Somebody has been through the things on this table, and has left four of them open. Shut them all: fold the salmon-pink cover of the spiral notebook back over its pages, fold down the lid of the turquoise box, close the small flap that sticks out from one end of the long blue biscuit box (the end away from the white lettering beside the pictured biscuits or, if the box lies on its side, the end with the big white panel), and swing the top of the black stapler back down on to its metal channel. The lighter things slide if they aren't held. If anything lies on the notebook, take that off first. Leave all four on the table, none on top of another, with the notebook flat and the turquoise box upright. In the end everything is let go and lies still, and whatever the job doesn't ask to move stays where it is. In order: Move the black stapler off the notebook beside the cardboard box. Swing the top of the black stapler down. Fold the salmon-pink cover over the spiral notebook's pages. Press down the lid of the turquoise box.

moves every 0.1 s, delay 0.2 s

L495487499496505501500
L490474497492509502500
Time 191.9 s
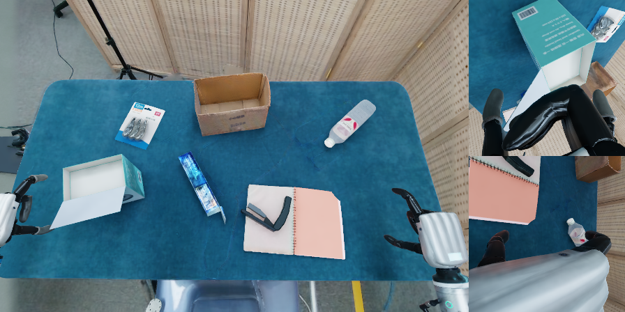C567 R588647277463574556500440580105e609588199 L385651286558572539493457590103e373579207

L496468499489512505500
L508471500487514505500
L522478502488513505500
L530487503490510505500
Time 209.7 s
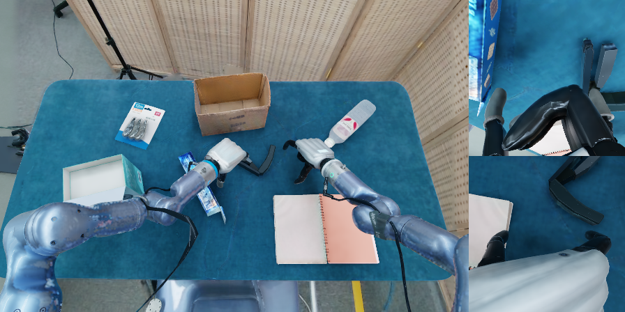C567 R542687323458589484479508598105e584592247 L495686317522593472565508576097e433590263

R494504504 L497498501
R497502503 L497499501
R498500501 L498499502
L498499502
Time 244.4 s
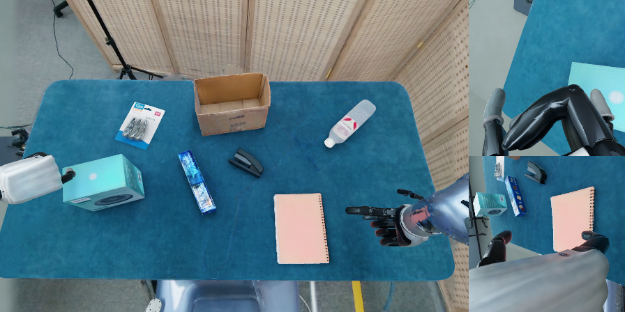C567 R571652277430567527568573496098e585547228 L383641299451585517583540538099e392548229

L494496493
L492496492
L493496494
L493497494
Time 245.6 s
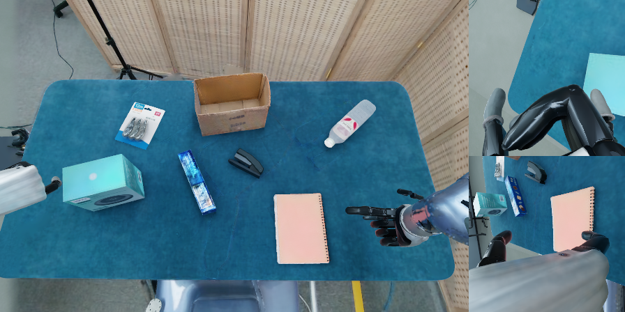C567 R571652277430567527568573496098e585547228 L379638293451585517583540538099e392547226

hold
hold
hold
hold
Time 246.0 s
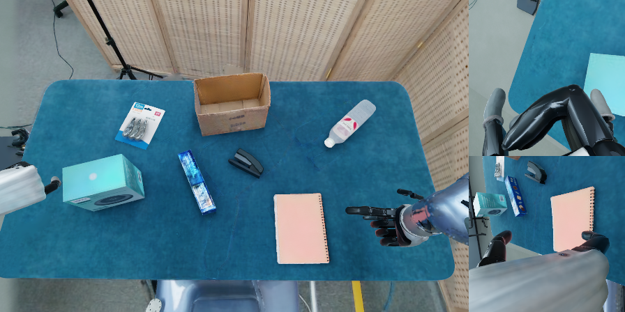C567 R571652277430567527568573496098e585547228 L379638293450585517583540539099e392547226

hold
hold
hold
hold
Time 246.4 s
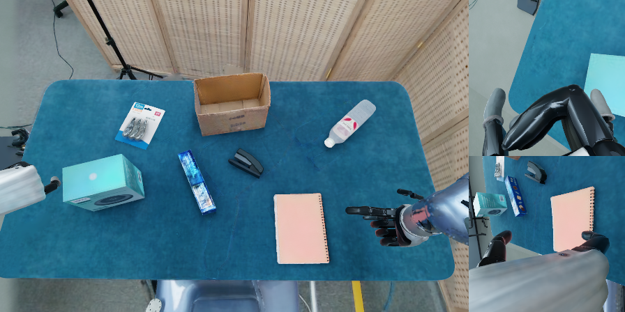C567 R571652277430567527568573496098e585547228 L379638293450585517583541539099e392547226

hold
hold
hold
hold
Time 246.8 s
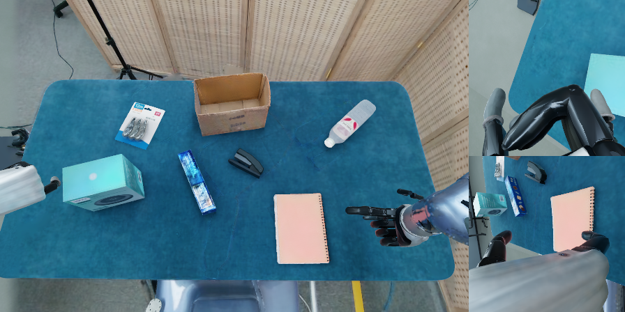C567 R571652277430567527568573496098e585547228 L379638293450585517583541539099e392547226

done
